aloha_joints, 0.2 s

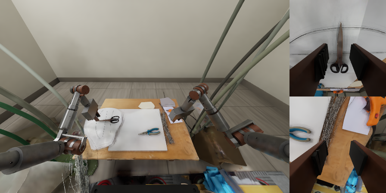R joints -49 71 70 -101 34 116 19, 619 -227 126, 23 10 -97, 36 -93 0, 37. L joints -127 -89 87 -85 -13 118 -113, 681 382 75, 3 -20 -98, 99 14 1, 34. Torso joints 0. Base. Camera 152 2 699, 79 0 -61, 0 -100 0
[-2.224, -1.546, 1.515, -1.483, -0.234, 2.055, -1.979, 0.47, -0.847, 1.235, 1.217, -1.762, 0.585, 2.031, 0.339, 0.52, 0.000, 0.000, 0.000, 0.000]

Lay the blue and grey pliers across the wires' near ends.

[-2.226, -1.552, 1.544, -1.479, -0.245, 2.040, -1.913, 0.46, -0.847, 1.235, 1.217, -1.762, 0.585, 2.031, 0.339, 0.50, 0.000, 0.000, 0.000, 0.000]
